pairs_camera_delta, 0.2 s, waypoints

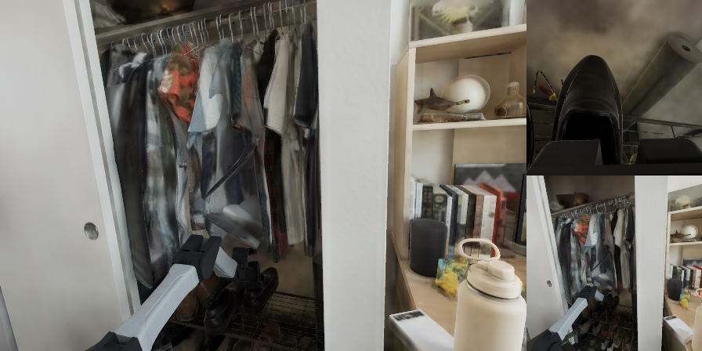R -6 470 1066, 49 37 79, 87 -31 -40, 5. Camera 492, -6 -98 -18

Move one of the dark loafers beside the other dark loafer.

position x=-1 y=+7 z=+4 rotation rx=+0.9 ry=+1.5 rz=+0.3 grip=-5
